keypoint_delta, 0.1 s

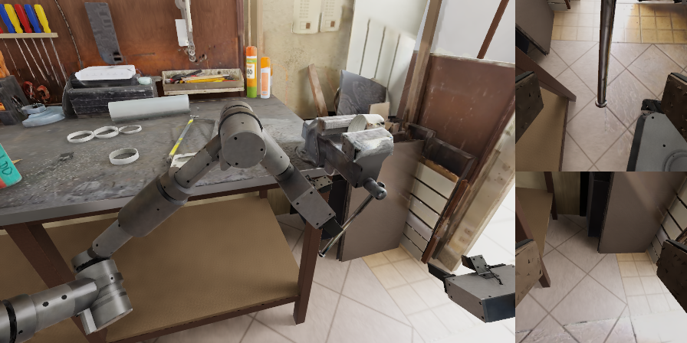R 468 508 387, -3 50 86, 98 -16 12, 78. L 144 358 399, 59 79 17, 28 0 -96, 78. Base. Head 0 31. Camera 342, 0 53 85, 100 0 0

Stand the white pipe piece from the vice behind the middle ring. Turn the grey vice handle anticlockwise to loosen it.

R515496506496497500490480512 L500500500500500500500500500 B500500500
